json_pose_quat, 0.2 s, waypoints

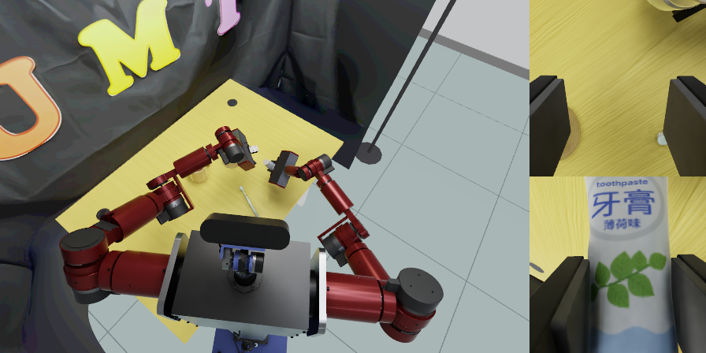R 575 -31 119, 53 43 -73, -84 30 -44, 32. L 567 67 184, 30 -29 -91, -90 -40 -17, 42. Camera -141 -43 1209, 52 3 -85, 10 -99 2
{"right": {"position": [0.575, -0.031, 0.119], "rotation": [0.369, -0.591, 0.717, -0.004], "gripper": 0.032}, "left": {"position": [0.567, 0.067, 0.184], "rotation": [0.037, 0.810, -0.546, 0.211], "gripper": 0.042}}

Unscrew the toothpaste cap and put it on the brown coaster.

{"right": {"gripper": 0.026}, "left": {"position": [0.553, 0.024, 0.198], "rotation": [0.034, 0.737, -0.628, 0.247]}}
